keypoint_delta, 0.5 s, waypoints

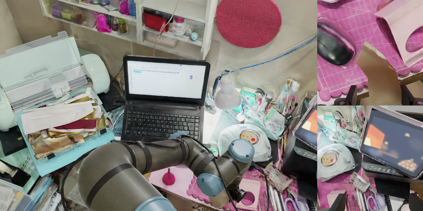R 526 752 492, 11 88 45, 96 1 -26, 87. L 240 1098 480, 0 100 0, 74 0 -68, 63. Camera 1174, 0 77 64, 100 0 0

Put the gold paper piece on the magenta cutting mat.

L511558504468501525532500476
